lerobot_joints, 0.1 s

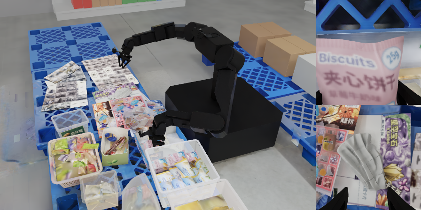R joints -19 71 25 -80 -84 13 56, 425 -495 232, 44 26 -86, 17 -96 -20, 47. L joints 37 -39 -61 93 64 43 -64, 438 226 90, 20 -9 -98, -3 -100 8, 70. Camera 867 1484 1270, -28 -78 -56, -94 34 0
{"right_j1.pos": -19.0, "right_j2.pos": 71.4, "right_j3.pos": 25.2, "right_j4.pos": -80.1, "right_j5.pos": -83.9, "right_j6.pos": 13.0, "right_j7.pos": 55.8, "right_grip.pos": 47, "left_j1.pos": 37.0, "left_j2.pos": -39.4, "left_j3.pos": -61.4, "left_j4.pos": 93.0, "left_j5.pos": 64.2, "left_j6.pos": 42.6, "left_j7.pos": -64.0, "left_grip.pos": 70}

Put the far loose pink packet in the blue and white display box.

{"right_j1.pos": -19.0, "right_j2.pos": 71.4, "right_j3.pos": 25.2, "right_j4.pos": -80.1, "right_j5.pos": -83.9, "right_j6.pos": 13.0, "right_j7.pos": 55.8, "right_grip.pos": 48, "left_j1.pos": 35.0, "left_j2.pos": -37.2, "left_j3.pos": -61.9, "left_j4.pos": 87.3, "left_j5.pos": 64.2, "left_j6.pos": 40.0, "left_j7.pos": -61.1, "left_grip.pos": 66}
